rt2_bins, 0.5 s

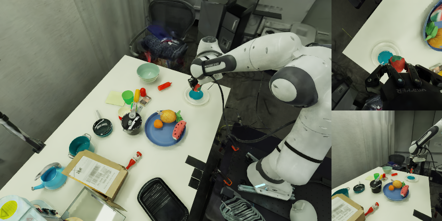R 497 -308 136, 2 0 -100, 67 75 2, 44. Camera 349 433 955, 25 -51 -83, -90 -44 0

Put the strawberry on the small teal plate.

0 125 103 94 129 128 109 245
